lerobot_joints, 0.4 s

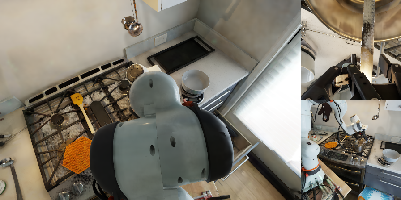R joints 11 16 -21 -127 -41 170 64, 648 -92 178, 44 -28 -85, 54 84 1, 42. Camera 99 36 903, 53 -12 -84, -22 -97 0
{"j1.pos": 11.5, "j2.pos": 15.5, "j3.pos": -21.0, "j4.pos": -127.4, "j5.pos": -41.1, "j6.pos": 170.0, "j7.pos": 64.1, "grip.pos": 47}

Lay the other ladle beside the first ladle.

{"j1.pos": 11.7, "j2.pos": 16.0, "j3.pos": -21.4, "j4.pos": -126.8, "j5.pos": -41.4, "j6.pos": 169.8, "j7.pos": 64.5, "grip.pos": 2}
